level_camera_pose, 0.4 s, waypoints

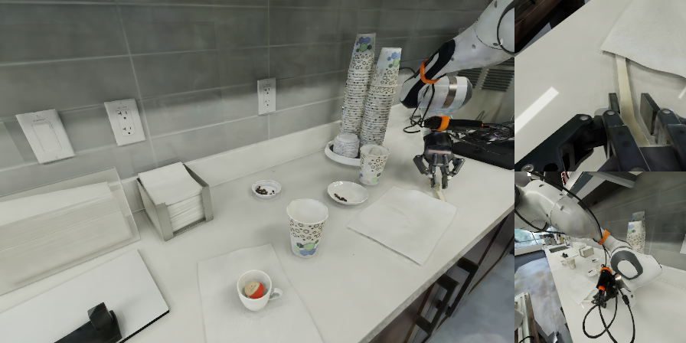R 543 419 650, -21 65 -73, -96 2 29, 26. Camera 447, -2 48 88, 100 3 0
R636605412479565427404502529026

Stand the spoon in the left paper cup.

R635607412478567429404500529026
